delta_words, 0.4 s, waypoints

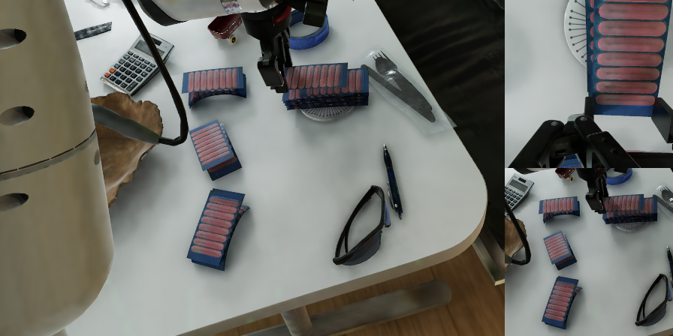R -115 647 668, 0 100 -1, -16 -1 -99, 56. Camera 717, -21 78 59, 97 25 0

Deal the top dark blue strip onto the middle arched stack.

R left 85 near 16 tipnear 3 cw 31 tipright 4 close 11
